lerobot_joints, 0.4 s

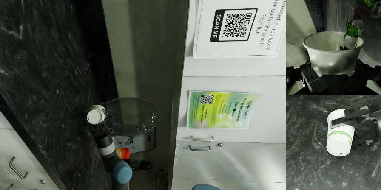R joints -221 -53 109 -108 -15 -21, 633 -52 87, 50 84 -21, -36 -2 -93, 72. Camera 185 573 369, 67 -74 -9, 6 -7 100
{"j1.pos": -220.5, "j2.pos": -52.8, "j3.pos": 108.8, "j4.pos": -108.1, "j5.pos": -15.4, "j6.pos": -21.0, "grip.pos": 85}

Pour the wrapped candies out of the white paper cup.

{"j1.pos": -220.7, "j2.pos": -53.6, "j3.pos": 109.0, "j4.pos": -106.9, "j5.pos": -15.2, "j6.pos": -9.3, "grip.pos": 85}
